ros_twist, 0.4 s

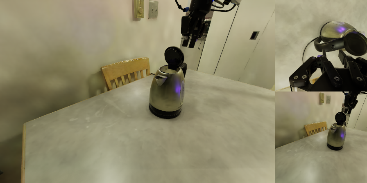R 620 -14 291, 0 21 -98, 20 96 21, 40. Camera 383 477 363, 65 -56 -52, -66 -76 -1

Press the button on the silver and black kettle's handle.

twist: {linear: {x: 0.001, y: -0.027, z: 0.033}, angular: {x: 0.01, y: 0.00, z: 0.00}}
gripper: {position: 0.088}
